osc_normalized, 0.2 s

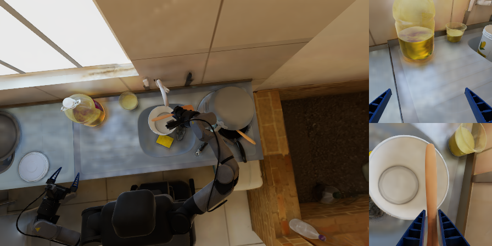R 506 -198 281, 31 53 -79, 82 28 51, 18. L 238 410 292, 88 -37 -28, -39 -92 0, 101. Camera 280 -240 1453, 14 -2 -99, -10 -99 0

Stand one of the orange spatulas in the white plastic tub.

[0.019, -0.001, 0.018, -0.200, -0.210, 0.235, 1.00, 0.000, 0.000, 0.000, 0.000, 0.000, 0.000, -1.00]
